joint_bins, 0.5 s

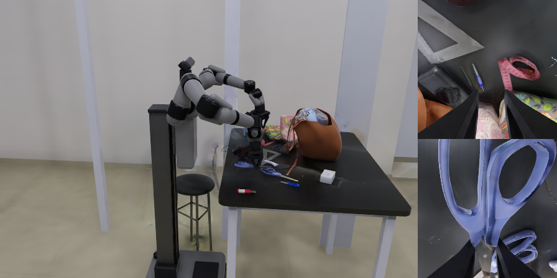R joints -67 61 -79 -116 -46 -34 -57, 391 -142 54, 11 0 -99, 0 100 0, 21. L joints -33 86 -28 -138 -23 -16 -80, 429 234 139, 14 10 -99, -57 82 0, 26. Torso joints 702. Base. Camera 300 -1802 796, -8 94 -34, 100 9 0

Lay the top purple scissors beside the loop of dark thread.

132 141 114 109 114 146 131 0 128 128 128 128 128 128 128 73 128 128 128 128
